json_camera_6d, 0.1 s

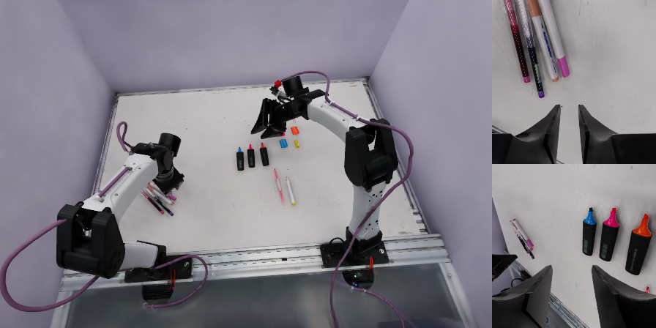R 46 -111 927, -69 18 71, 72 26 64, 45. L -244 81 875, -24 28 93, 71 -60 37, 20. Camera 889, -2 -48 -87
{"right": {"position": [0.046, -0.111, 0.927], "rotation": [0.068, -0.950, 0.304, 0.725, 0.257, 0.640], "gripper": 0.045}, "left": {"position": [-0.244, 0.081, 0.875], "rotation": [-0.662, -0.748, 0.058, 0.710, -0.600, 0.368], "gripper": 0.020}}

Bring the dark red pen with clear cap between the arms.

{"right": {"position": [0.039, -0.119, 0.898], "rotation": [0.063, -0.958, 0.279, 0.690, 0.244, 0.681], "gripper": 0.045}, "left": {"position": [-0.282, 0.086, 0.876], "rotation": [-0.684, -0.729, 0.042, 0.692, -0.629, 0.354], "gripper": 0.019}}
